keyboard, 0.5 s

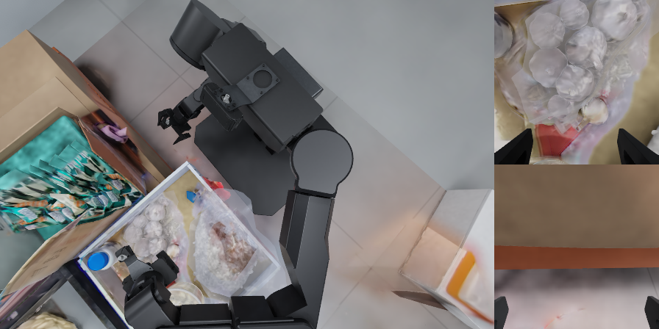R -336 992 285, -69 56 -46, -63 -16 76, 99. L -246 668 -161, -29 93 24, 80 9 60, 64. Base. Camera 801, 0 99 15, 100 0 0

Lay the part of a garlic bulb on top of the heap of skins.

L> a36 f37 s16 k6 e15 l4 x15
